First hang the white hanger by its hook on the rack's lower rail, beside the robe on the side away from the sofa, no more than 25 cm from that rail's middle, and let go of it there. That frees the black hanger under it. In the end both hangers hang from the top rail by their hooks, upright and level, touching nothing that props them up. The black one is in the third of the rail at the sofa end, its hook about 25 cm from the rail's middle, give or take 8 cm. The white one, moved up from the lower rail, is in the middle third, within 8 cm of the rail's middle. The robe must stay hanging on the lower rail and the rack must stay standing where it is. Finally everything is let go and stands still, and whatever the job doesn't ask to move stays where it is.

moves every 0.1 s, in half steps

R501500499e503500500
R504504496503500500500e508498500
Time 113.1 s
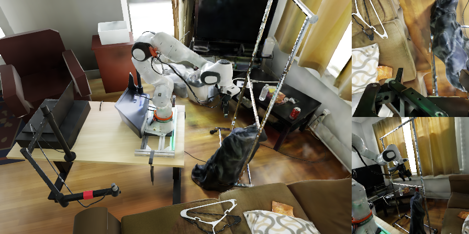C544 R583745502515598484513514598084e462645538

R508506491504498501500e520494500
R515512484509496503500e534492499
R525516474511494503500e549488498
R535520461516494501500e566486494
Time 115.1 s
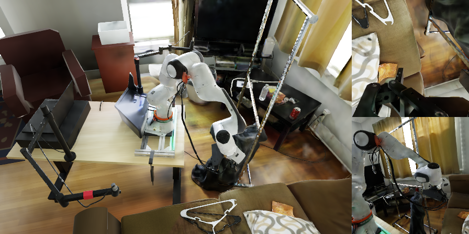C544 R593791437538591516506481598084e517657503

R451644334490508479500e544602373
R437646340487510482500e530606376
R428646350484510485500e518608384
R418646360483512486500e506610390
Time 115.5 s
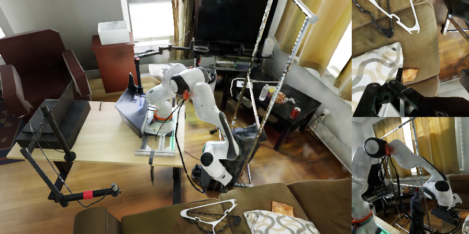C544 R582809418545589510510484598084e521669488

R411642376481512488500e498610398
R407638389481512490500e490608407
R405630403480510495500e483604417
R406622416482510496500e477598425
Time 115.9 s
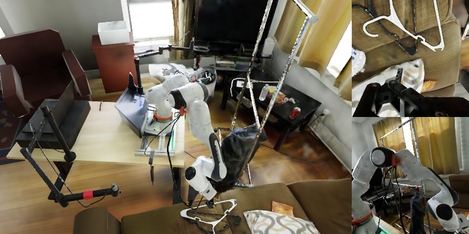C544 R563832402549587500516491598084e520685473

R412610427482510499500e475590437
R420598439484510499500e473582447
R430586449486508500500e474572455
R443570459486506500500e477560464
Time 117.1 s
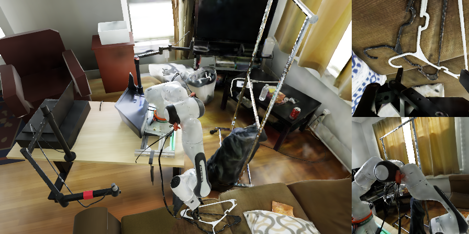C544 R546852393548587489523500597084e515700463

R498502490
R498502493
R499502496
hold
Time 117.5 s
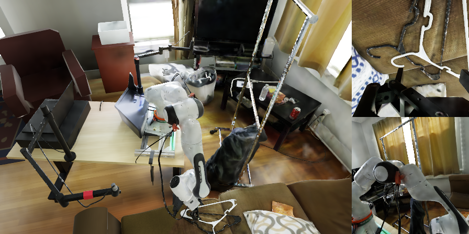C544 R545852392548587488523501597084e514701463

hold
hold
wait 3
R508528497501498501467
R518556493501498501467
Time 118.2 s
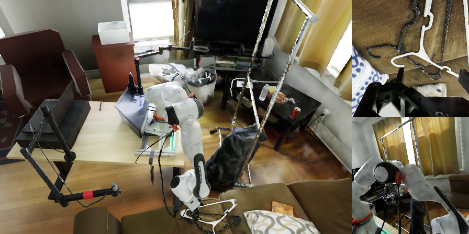C544 R546853391548587488523501597077e514702462

R527582490503498500469
R522574491503498500479
R522582488501498501464
R524580484501500501473
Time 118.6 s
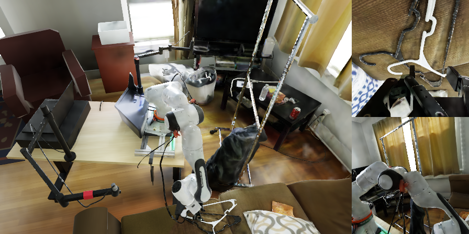C544 R548862391549587489522500598051e515710461

R525576483501500501475
R524570484501500501483
R520562488501500501491
R515552490
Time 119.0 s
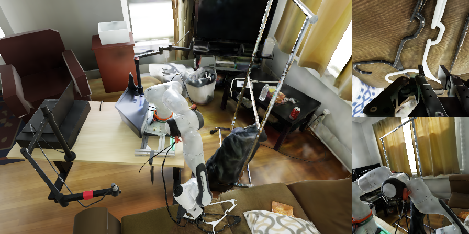C544 R551873390550586489521501598025e516721460

R511542491
R508534491
R508528494
R508526494
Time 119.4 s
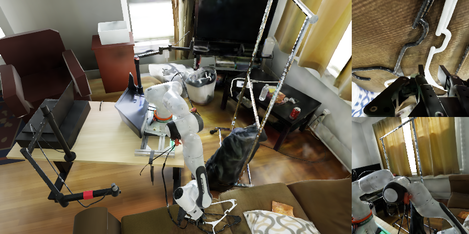C544 R552877389550586489521501598025e516727460

R508524497
R507526498
R506522500
R506516500
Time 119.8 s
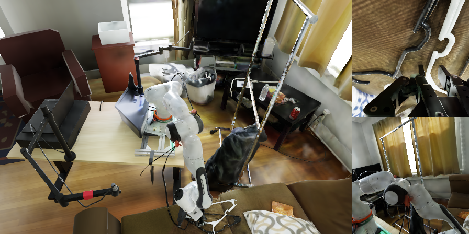C544 R553880388550586488521501598025e516730460

R504510501
R504506501
R504504501
R503504503
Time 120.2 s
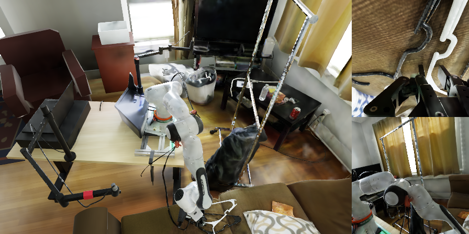C544 R553881388550586488522501598025e516731460

R503504503
R500504503
hold
R494502500
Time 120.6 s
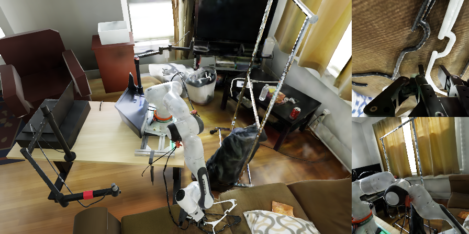C544 R554881389549587489522500598025e517731461

R494500500
R496500499
hold
hold
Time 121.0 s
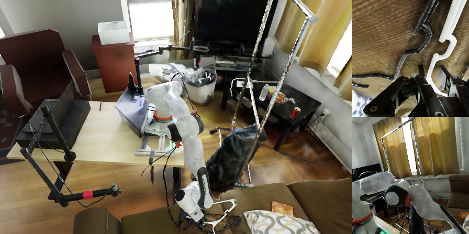C544 R553881388548587489522500598025e517731461

hold
hold
R501498501501500499475
R501498501501500499475
R501498501501500499478
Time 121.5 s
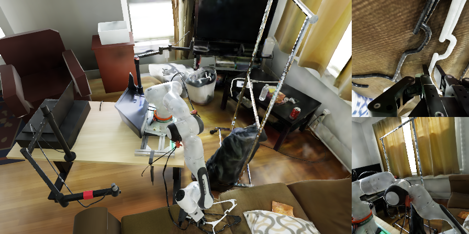C544 R553881388548587489522500598009e517731461

R501498501501500499487
R501498501501500499494
R501498501501500499494
R501498501501500499494
hold
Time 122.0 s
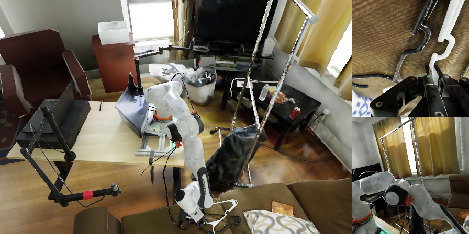C544 R553881388548587489522500598006e517731461

hold
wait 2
R500470503
R500440503
R499394518
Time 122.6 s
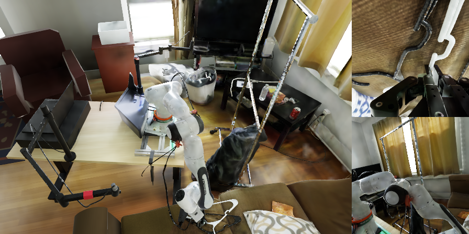C544 R553879388549587489522500598006e517729461

R494356538
R496332565504494504494
R496364565504494504494
R500362583509490505494
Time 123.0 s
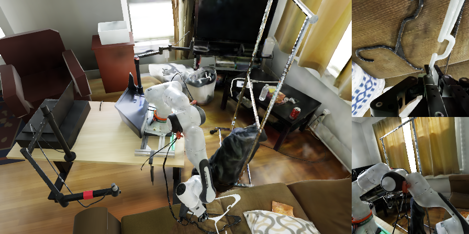C544 R555861390549587490521499598006e518712462

R502366602514484511494
R507360617520480514494
R505386596517486511494
R510380599516484512494
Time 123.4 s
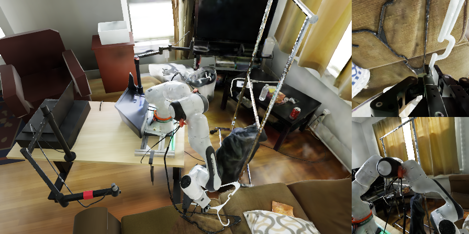C544 R557846400544590500513493599006e521695469

R511376604516478515494
R515368614515470522494
R522358618513464527494
R519388593507474521494
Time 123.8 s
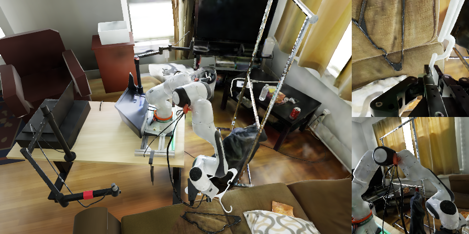C544 R560833410535593512501487599006e525683477

R522392593505474521494
R519398596502470524494
R523392603501462528494
R536384607496458530494
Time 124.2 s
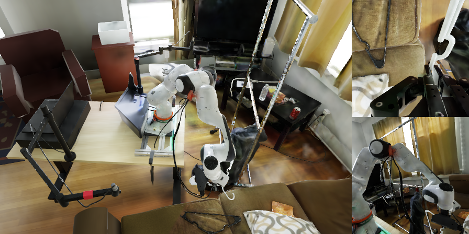C544 R564819422519597518487484598006e528672490

R548378615494458530494
R552376619492458528494
R551378626489460526494
R546382628489460523494
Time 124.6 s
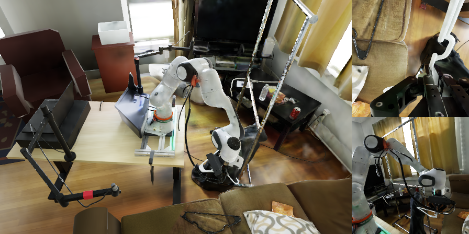C544 R574802439495599515466484593006e528662507

R541388634488462521494
R538392636486464520494
R532396639485468516494
R528398644483470514494
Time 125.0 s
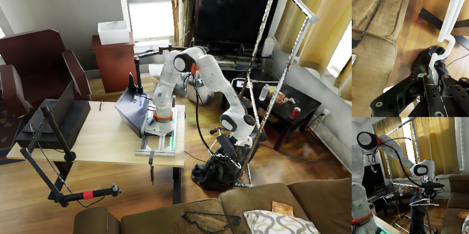C544 R582787457479598504452486587006e522654519

R518412631485474510494
R511422619486478506494
R506432606486480503494
R500450581492486500494
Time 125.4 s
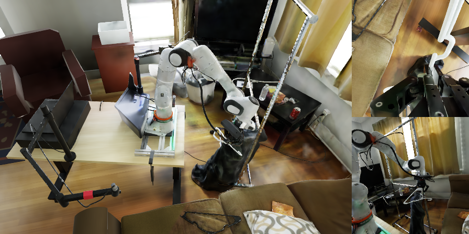C544 R585777472473596492444491582006e514649525

R499452579489486500494
R497452584489486500494
R499446593483484500494
R502452585487486499494
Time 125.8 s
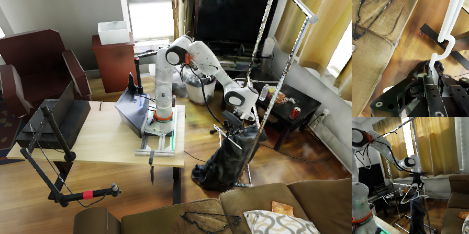C544 R586772482471594483439496579006e508647528

R499450588486486497494
R495450589483488495494
R492448595479486496494
R490456582483488495494
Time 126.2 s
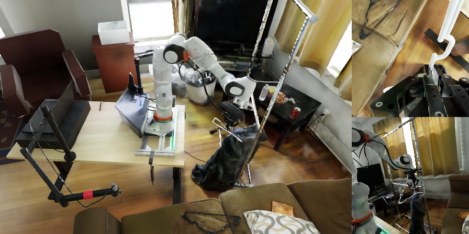C544 R586766493472592472436504576006e503645530

R490454585480488492494
R489454584476488491494
R489450589471488489494
R489450598467488485494
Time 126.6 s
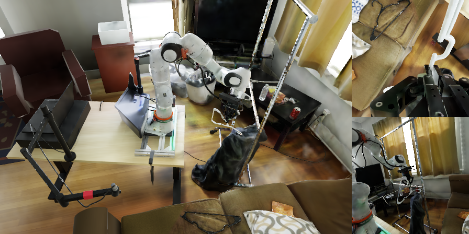C544 R587760504476588458433516572006e497644533

R491450602464488482494
R490458585470488482494
R495462584470488479494
R497464584468490475494
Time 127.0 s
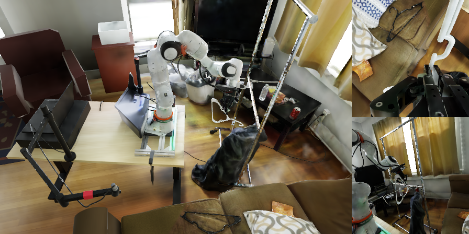C544 R587755517486580442432535565006e493643536

R496472565476492479494
R501476574474490475494
R506478578470490471494
R504482562477492478494
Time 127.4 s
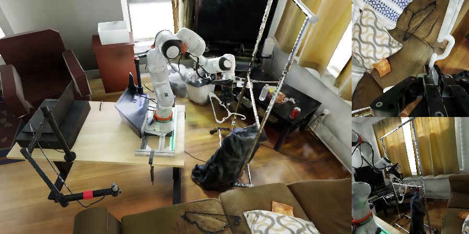C544 R589751526498572430437553557006e492643538

R508492572477490475494
R519500579477490472494
R518506568481492476494
R523516580483490475494
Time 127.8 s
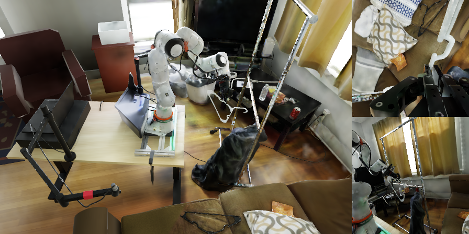C544 R591750536510563423444568548006e494643542

R530518584482490472494
R534518583484492473494
R538528587485492472494
R541536590487492471494
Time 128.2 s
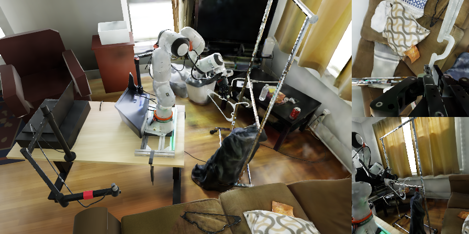C544 R595753546523554419454580540006e501645546

R543542588488492472494
R544552587490492471494
R544560587491492472494
R546564585491494472494
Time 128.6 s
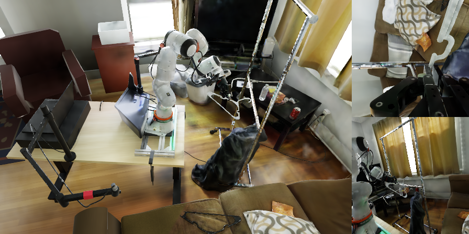C544 R602759556535544417468589534006e511649552

R532552567494496480494
R534558566494496480494
R535562564494494477494
R540570569492492473494
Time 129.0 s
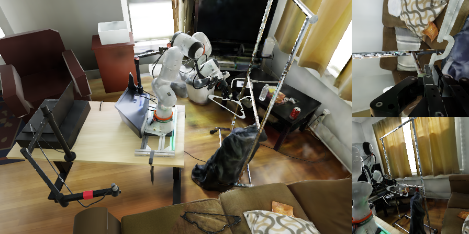C544 R607766564542536417480593530006e521656559

R528558555495494482494
R528566552493492479494
R535570547491492475494
R533566543491492475494
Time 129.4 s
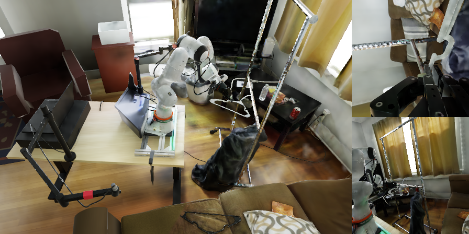C544 R612774570550526418493596526006e530664566

R535578542490490471494
R538586539487488468494
R530572532490490473494
R532580528487490471494
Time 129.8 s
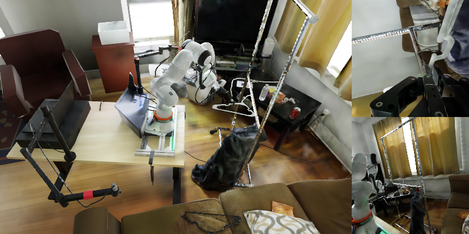C544 R618784573559512420509597521006e537677574

R536584526487488468494
R527566524488490475494
R526572522488490475494
R523568519488492475494
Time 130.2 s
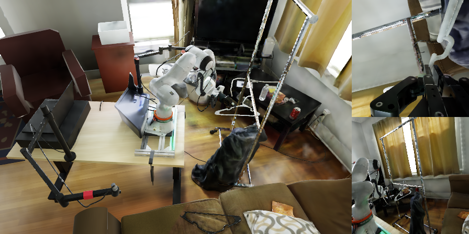C544 R623792575565498424524596517006e541690582

R524564518488492475494
R516552515491496483494
R513548515491496486494
R510542515491496489494
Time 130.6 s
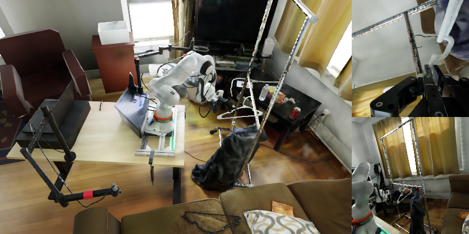C544 R626799576567486427535593514006e543702587

R509538514493496490494
R506536511494498492494
R504536510494498494494
R503534508494500494494
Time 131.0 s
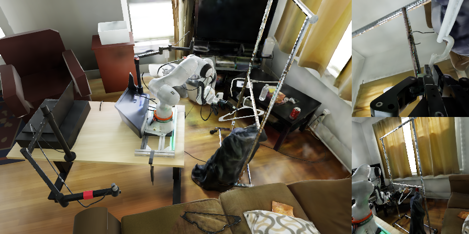C544 R628802577568480429541590513006e543709589

R503532508494500494494
R503532508494500494494
R500530508
R497524506
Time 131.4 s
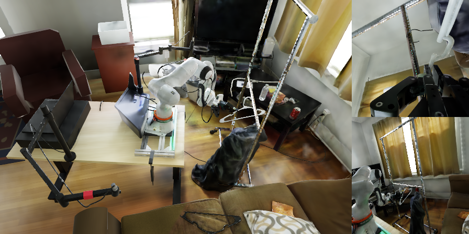C544 R630804577567476430545588513006e543714590

R493520504
R493516504497502506494
R493514504497502506494
R492512503499502507494
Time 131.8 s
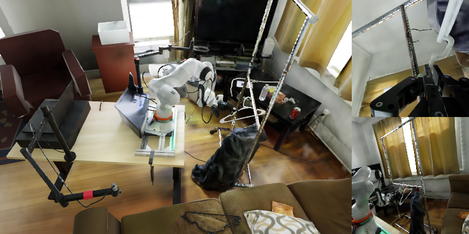C544 R630805577567475431546588512006e543716590

R492512503499502507494
R493510502499502507494
R494508500499504507494
R496506499500504506494
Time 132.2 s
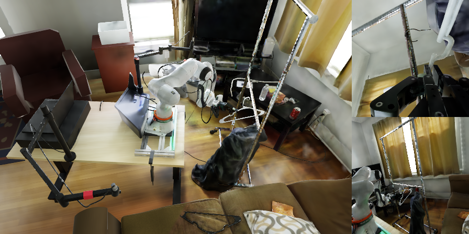C544 R629806578568475431544589511006e543716591

R497504497
R497504497
R500504497
hold
